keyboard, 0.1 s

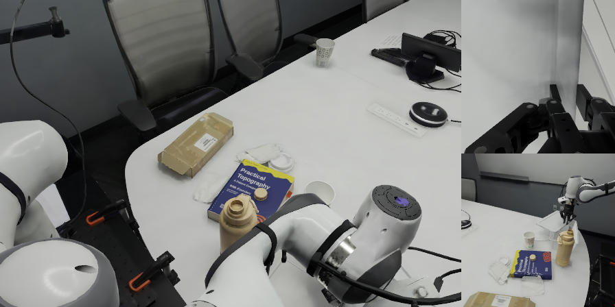R 243 744 314, 2 100 1, -92 2 -40, 23. Camera 888, 0 70 71, 100 0 0

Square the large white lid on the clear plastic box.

> x23
